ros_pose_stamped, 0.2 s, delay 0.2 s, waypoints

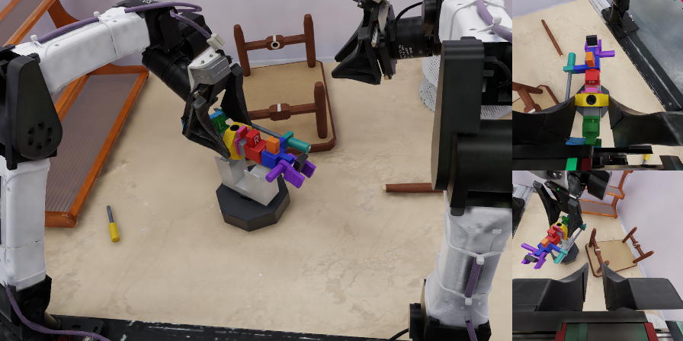R 384 -169 254, 20 96 -20, 96 -15 24, 26. L 301 -1 172, -44 -75 -49, -87 49 3, 60. Camera -250 -196 701, 65 21 -73, 14 -98 -16
right_pose: {position: {x: 0.3835, y: -0.1694, z: 0.2543}, orientation: {x: -0.534, y: -0.560, z: -0.537, w: 0.335}}
right_gripper: {position: 0.0259}
left_pose: {position: {x: 0.3006, y: -0.0009, z: 0.1715}, orientation: {x: 0.441, y: -0.741, z: 0.246, w: 0.443}}
left_gripper: {position: 0.0599}

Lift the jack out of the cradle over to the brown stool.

right_pose: {position: {x: 0.3838, y: -0.1694, z: 0.2536}, orientation: {x: -0.534, y: -0.561, z: -0.536, w: 0.335}}
right_gripper: {position: 0.0260}
left_pose: {position: {x: 0.2999, y: -0.0018, z: 0.1815}, orientation: {x: 0.438, y: -0.744, z: 0.252, w: 0.436}}
left_gripper: {position: 0.0465}
